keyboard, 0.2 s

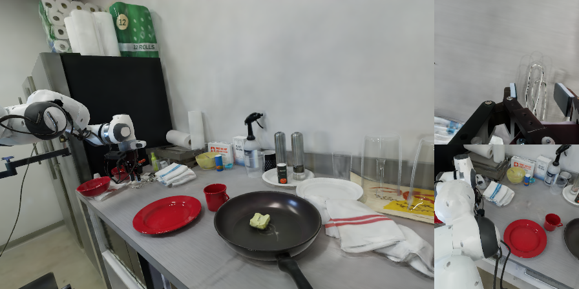R -485 370 1056, 0 100 -2, -84 1 55, 46. Camera 426, -3 22 97, 99 14 0

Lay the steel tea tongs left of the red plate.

> a5 f19 s1 x1
